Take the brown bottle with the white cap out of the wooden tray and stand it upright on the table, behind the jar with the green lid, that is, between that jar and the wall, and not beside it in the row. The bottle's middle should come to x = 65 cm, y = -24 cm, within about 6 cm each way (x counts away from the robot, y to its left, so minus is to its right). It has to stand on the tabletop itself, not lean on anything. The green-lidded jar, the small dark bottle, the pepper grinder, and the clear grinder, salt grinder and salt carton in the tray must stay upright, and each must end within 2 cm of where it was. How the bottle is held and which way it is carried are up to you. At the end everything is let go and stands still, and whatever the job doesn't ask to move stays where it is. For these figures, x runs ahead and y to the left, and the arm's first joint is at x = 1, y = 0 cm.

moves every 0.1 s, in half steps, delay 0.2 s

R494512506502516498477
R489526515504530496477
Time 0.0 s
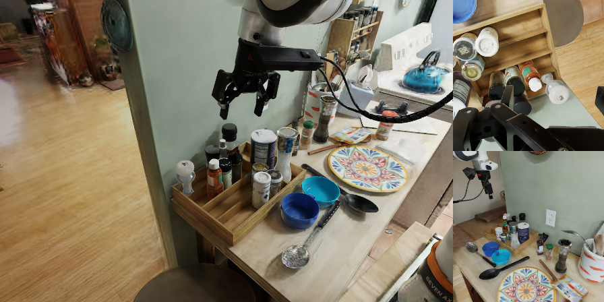C536 R505579386481598499413483454088e611498313

R480546526505552492481
R475562536509566487491
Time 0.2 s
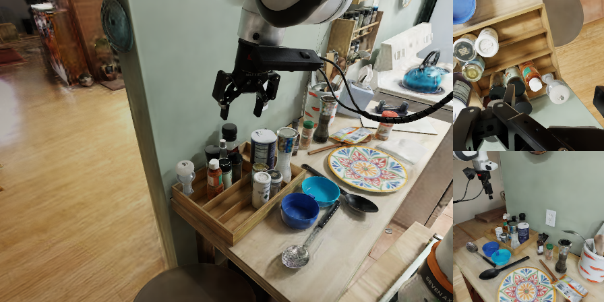C536 R505580386481598499411483457079e611498313

R467578545511584485500
R462586551513596483500
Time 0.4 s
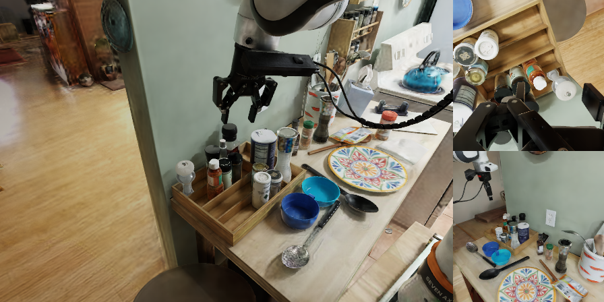C536 R503583388483599502406485468065e609498314

R456588556513604483500
R450586560513606485500
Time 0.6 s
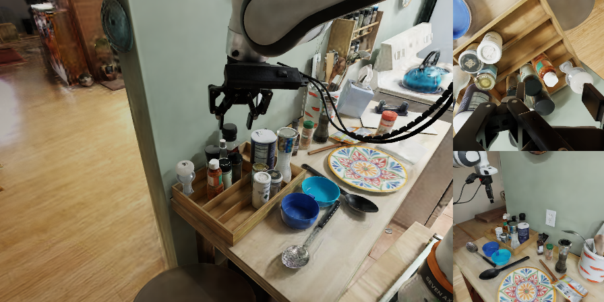C536 R502589390489599508401490489065e605498317

R445586562511608487500
R443586565511608487500
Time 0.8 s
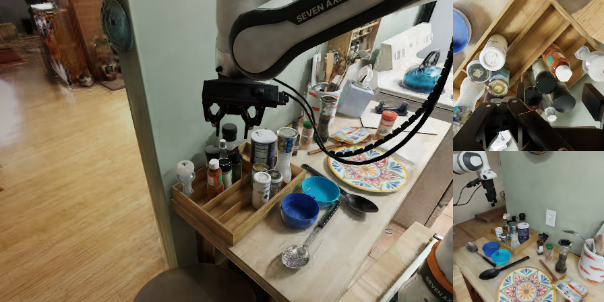C536 R499597394499599515402496521065e598498323

R450578558507598487500
R454570552507588487500
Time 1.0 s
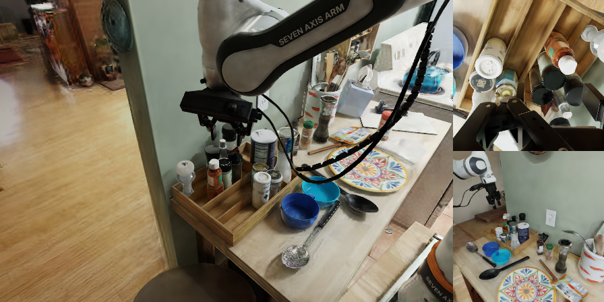C536 R497602397504598518409497540065e593500329

R461552541505570488500
R466538529505556490500
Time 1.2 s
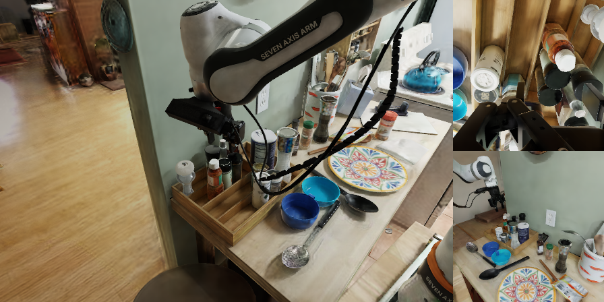C536 R493610401513598517425498566065e585503339

R475518518503536492500
R485504513504520494500
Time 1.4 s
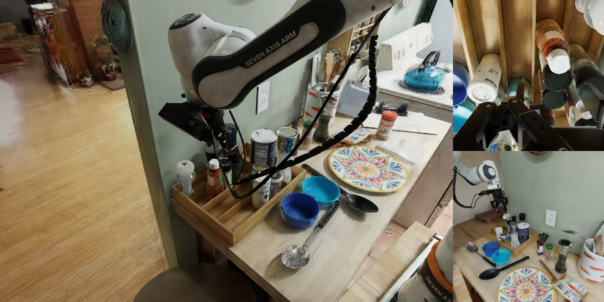C536 R492614403516597516433499574065e582506343

R495494510502510496500
R501490508502506496500
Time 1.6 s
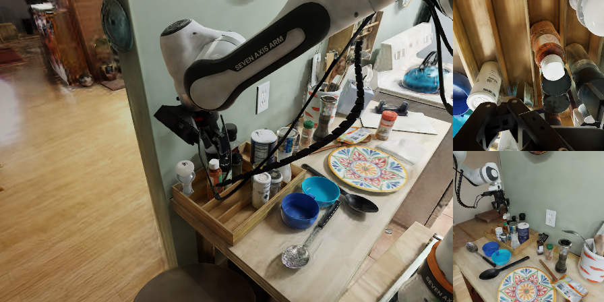C536 R489616404519597515440500580065e579508347

R502490506504504496500
R502492504502504496500
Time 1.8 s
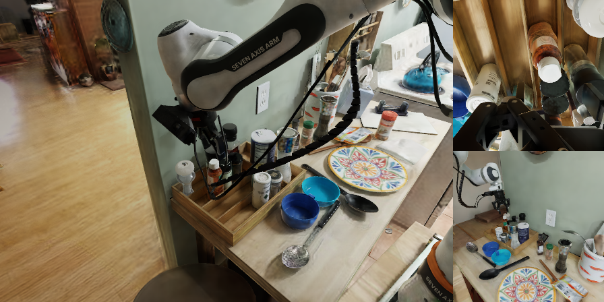C536 R489616404519597514441500581065e578509347

R502494502
hold
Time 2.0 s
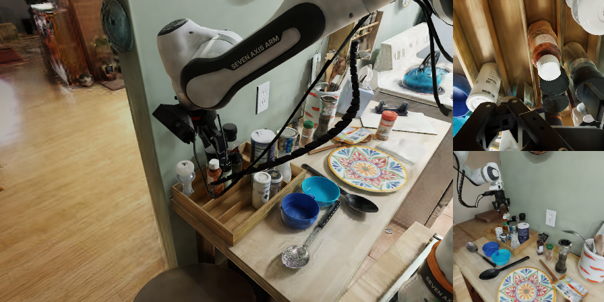C536 R489615405520597515442500581065e578509347

hold
hold
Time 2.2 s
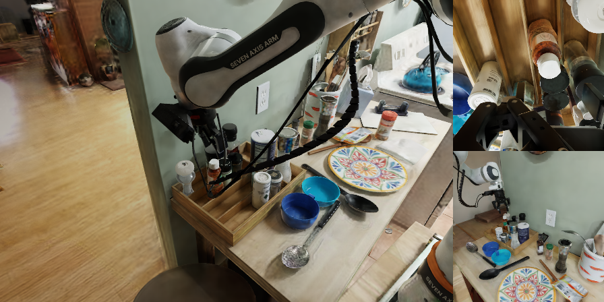C536 R489615405521597515442500582065e578509347

hold
hold
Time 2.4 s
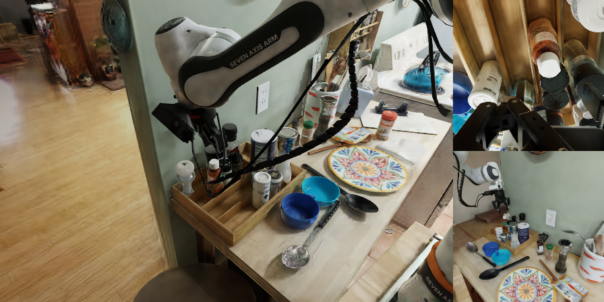C536 R489615405521597515442500582065e578509347

hold
hold
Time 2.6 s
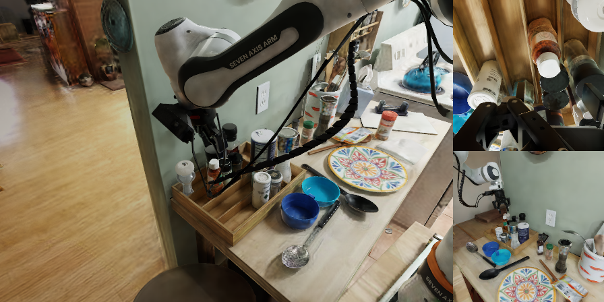C536 R489615405521597515442500582065e577509347

hold
R498520498
R498542496
R496578494
R493606492
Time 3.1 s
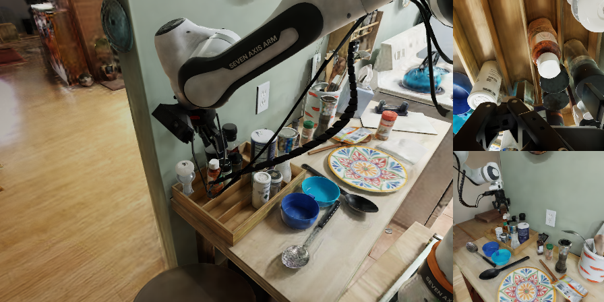C536 R489616405522597515443500582065e577509348

R496610494
R498602496
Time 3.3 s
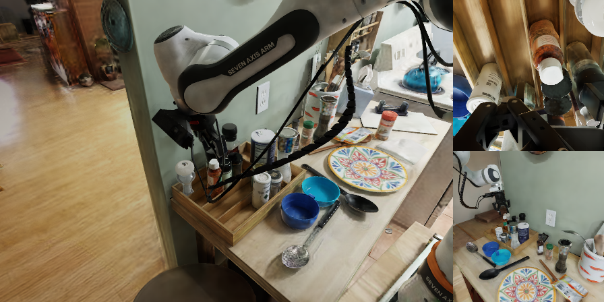C536 R489620405523596515443501582065e576511349

R498574498
R498550498
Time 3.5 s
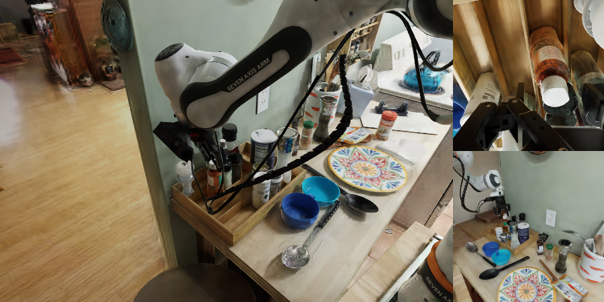C536 R489631404523596514443502582065e573513352

R498526498502500506460
R498510498502500506460
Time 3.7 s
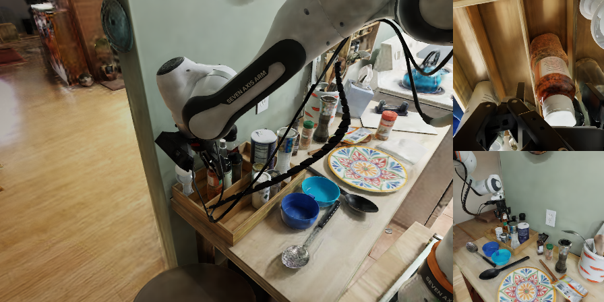C536 R489635404524596514443502582065e571515354

R500502498502498506460
R500502498502498504460
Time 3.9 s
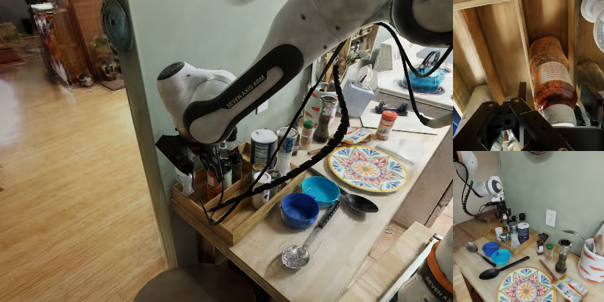C536 R489637404523596514443502582057e571516354

R502502498502498504460
R502502498502498504460
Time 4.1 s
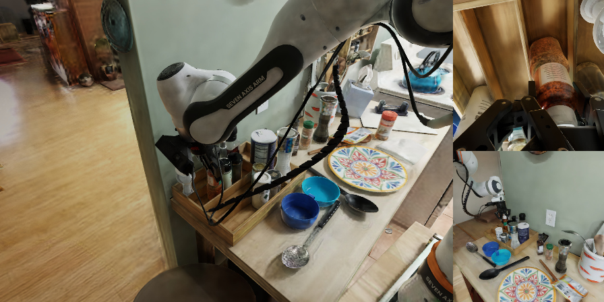C536 R488637404523596514443502582043e571516354

R502502498502500504460
R504502498
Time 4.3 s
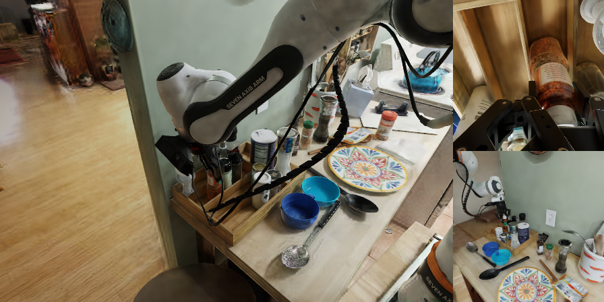C536 R488637404523596515443501582043e571516354

R504502498
R504502498
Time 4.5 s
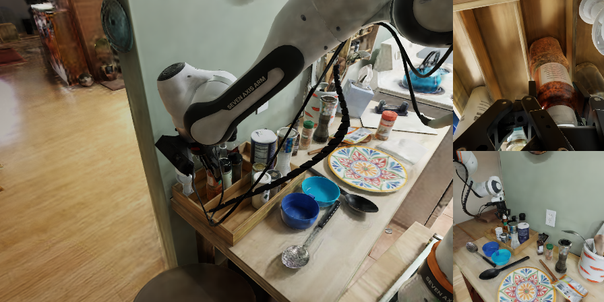C536 R488637404522596515442500582042e571515354

hold
hold
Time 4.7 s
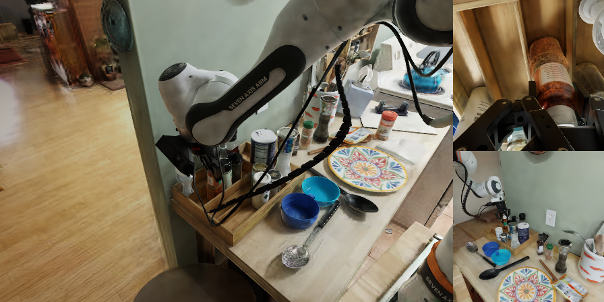C536 R488637404521596515442500582042e571515353

hold
hold
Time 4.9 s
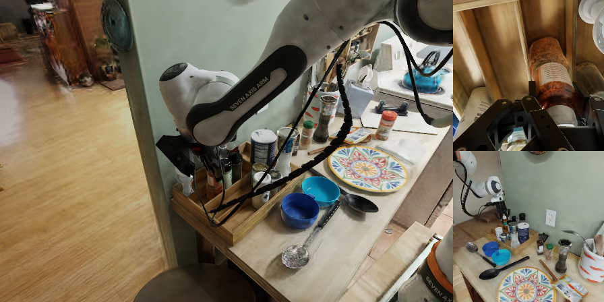C536 R488637404521596516442499582042e571515353

hold
R500492500
R500480500
R500458500
R500436500
R500404500
R500378498
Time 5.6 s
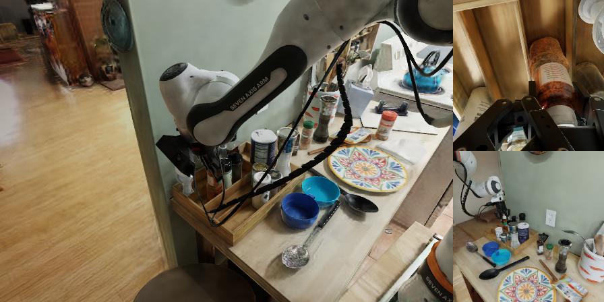C536 R488636404521596516443499582042e572514353

R500350494
R497332492494498498490
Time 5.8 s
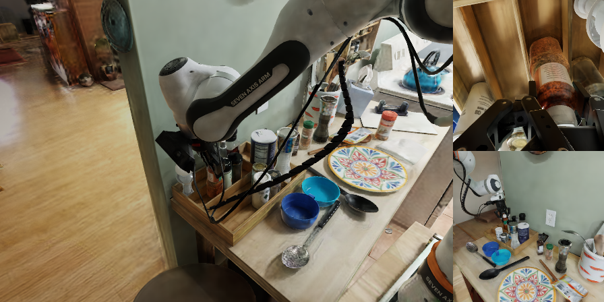C536 R489632405521596517443498582042e573513352

R506312498494496498490
R512302505492496499490
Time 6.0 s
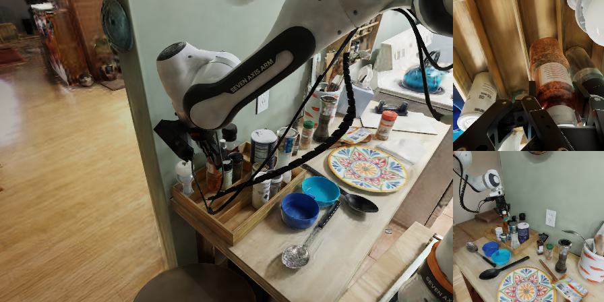C536 R489623405521596518444497583042e575511349

R543318533492484499490
R571340563492474499490
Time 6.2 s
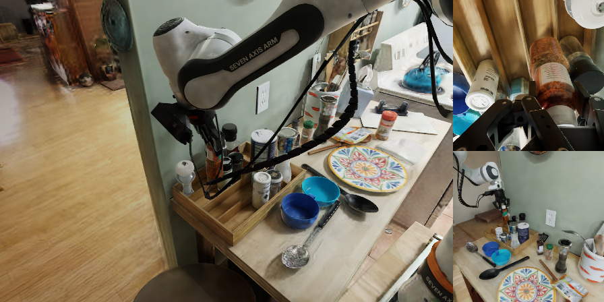C536 R489611406521596518444497583042e578508345

R603392592490460499490
R625432611490452499490
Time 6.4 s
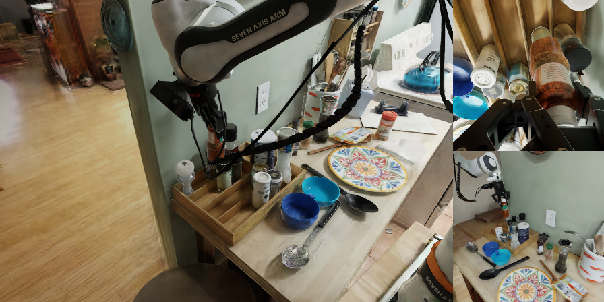C536 R491598409521596519442496581042e581506342

R633470616490446499490
R631490616492442501490
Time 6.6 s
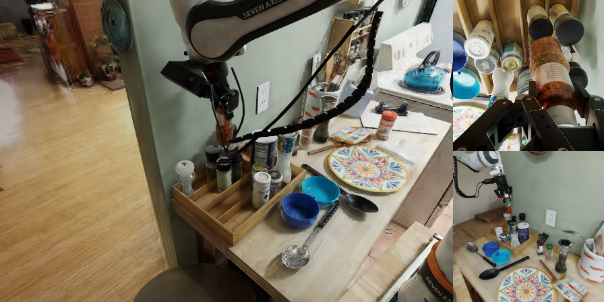C536 R499590417520596521434497575042e586504340

R625500615494440502490
R621502613494440502490
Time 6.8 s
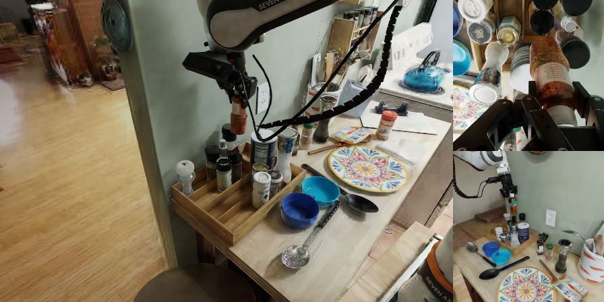C536 R509588428518596522426499567042e589502339

R615504615496440502490
R611506618496438502490
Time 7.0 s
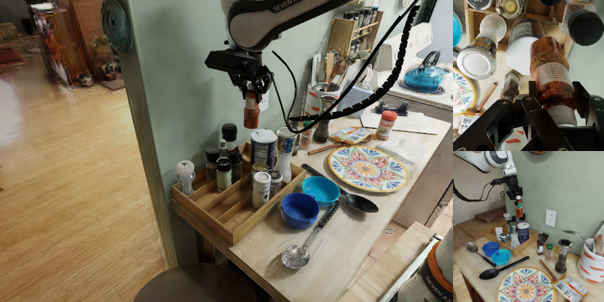C536 R520590438515596523417500556042e592501339

R606510624496438502490
R602514628496438502490
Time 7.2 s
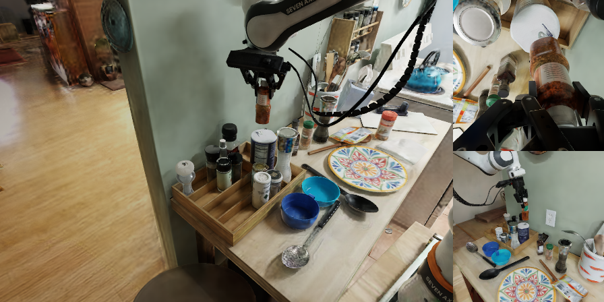C536 R529591448512596525410500544042e595501340

R595522637496438502490
R589528644498438502490
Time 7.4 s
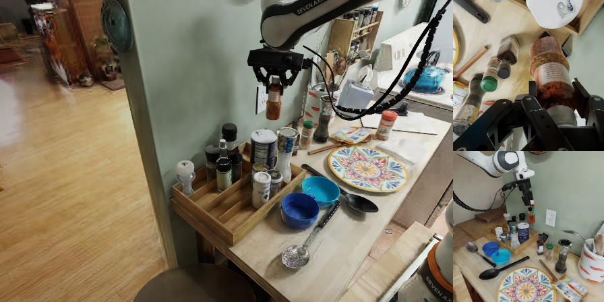C536 R542593459508596526404501527042e597501343

R573526637498444502490
R560520632498450502490
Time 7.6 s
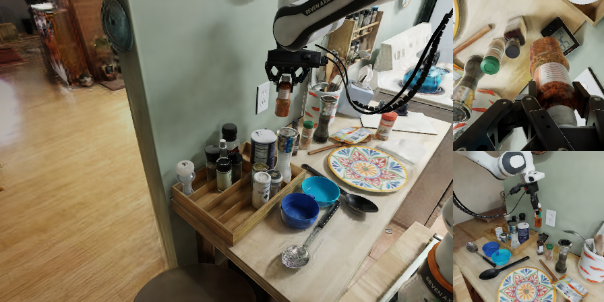C536 R551596469504596526401501513042e598503347

R539512609498464502490
R523504592498476504490
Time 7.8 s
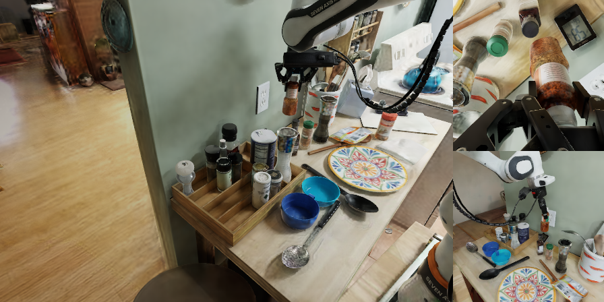C536 R557598475502596527400501504042e598504351

R503496564498484504490
R489488543498490504490
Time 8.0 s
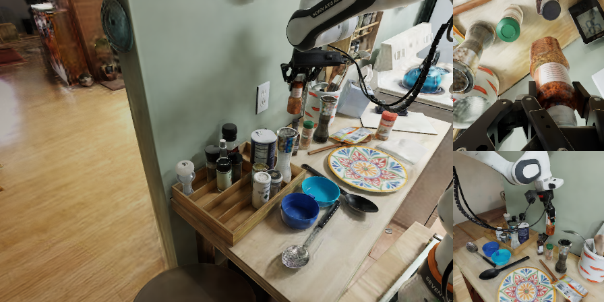C536 R562601482501597526400502497042e598506356

R484484529500492504490
R484482521498492504490
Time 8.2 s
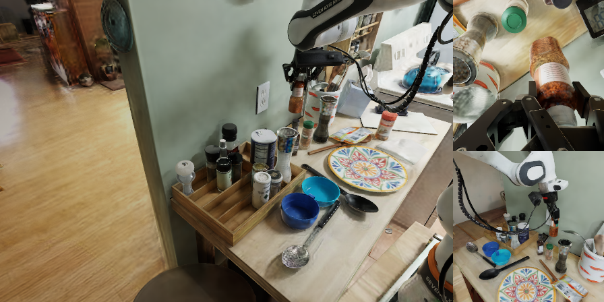C536 R563602486500597526400502494042e598507359

R485482517498492504490
R485482515498492504490
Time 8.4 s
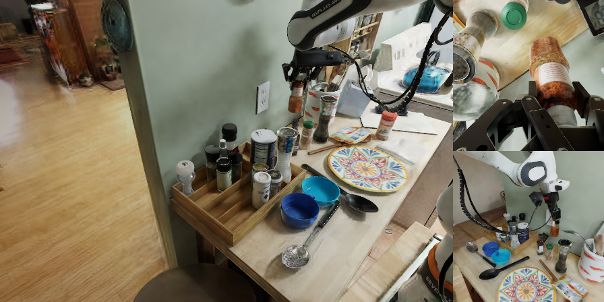C536 R563602487500596526400502494042e598508359

R487486513498494504490
R492492507
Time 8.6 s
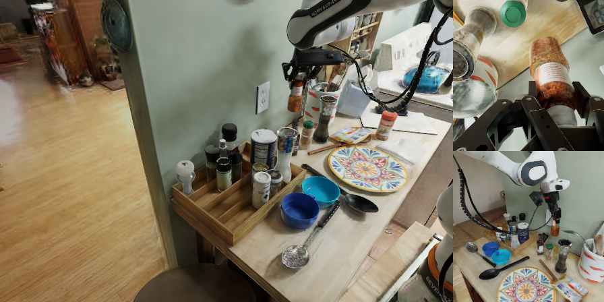C536 R562601487499596527400501493042e598508360

R496496502
hold
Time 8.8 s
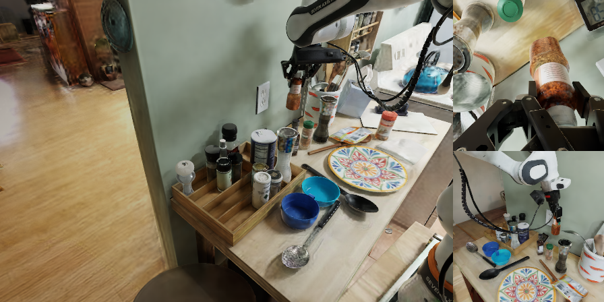C536 R561600489497596527400500491042e598509360

hold
hold
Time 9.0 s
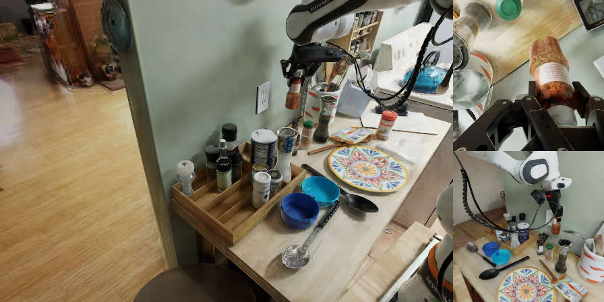C536 R561600489497596526400499491042e598509361

hold
hold
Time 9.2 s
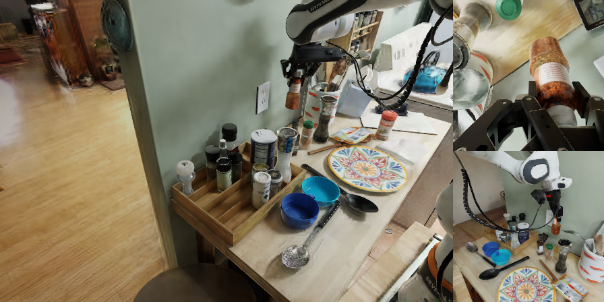C536 R561600489497597526400499490042e598509361

R502524498
R502550498
R504588498
R502616500
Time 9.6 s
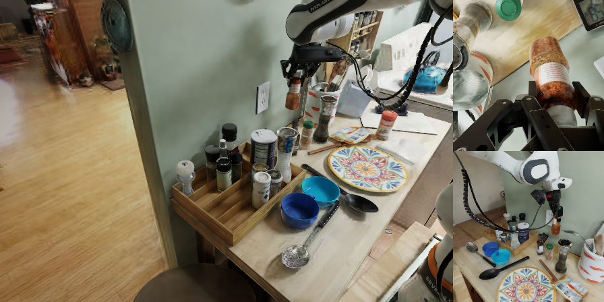C536 R561601489497597525400499490042e598509362

R502638502
R504648502
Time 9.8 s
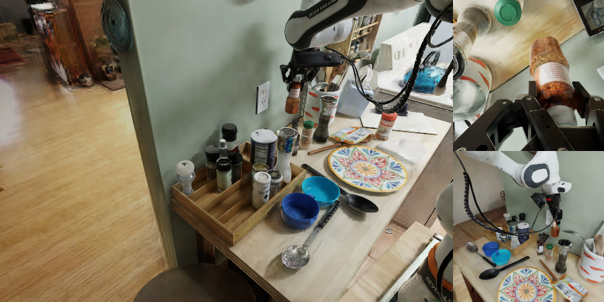C536 R561606489497597524400499490042e597510363

R504638502
R506622502506502498490
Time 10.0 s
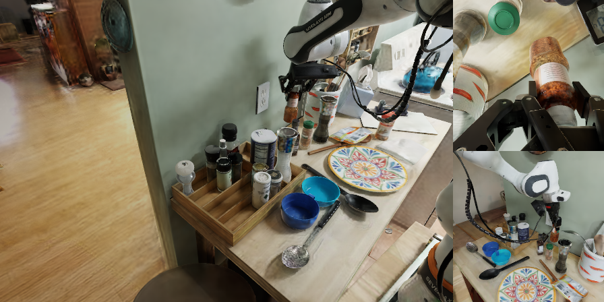C536 R561617489497597523401499490042e597513367

R506588502506502498490
R508560501508502497490
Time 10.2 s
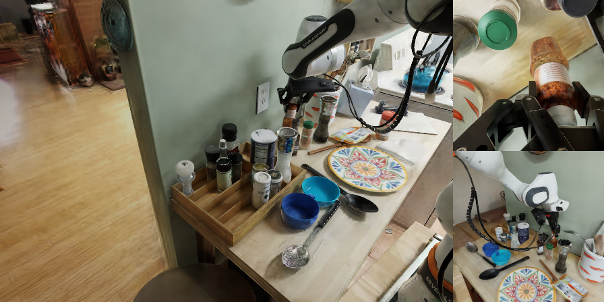C536 R560631488496597523401498490042e596517372

R506534502508502497490
R506520502508502495490
